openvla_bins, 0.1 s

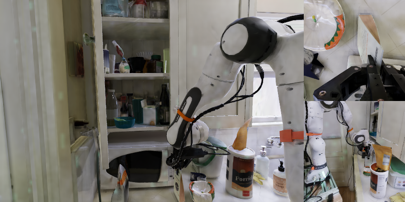R 136 368 808, -3 96 27, -98 2 -19, 8. Camera 576, -1 -100 -8

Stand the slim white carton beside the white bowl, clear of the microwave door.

128 128 128 128 128 128 0
